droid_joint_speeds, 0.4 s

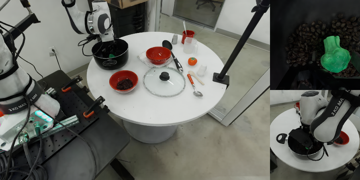R joints 14 42 5 -124 -15 164 110, 498 194 34, 0 0 -100, 98 21 0, 65. Camera 76 -477 578, 44 48 -76, 69 -72 -6

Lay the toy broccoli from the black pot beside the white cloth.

[-0.02, -0.08, 0.02, -0.04, 0.01, -0.04, -0.01, 0.86]
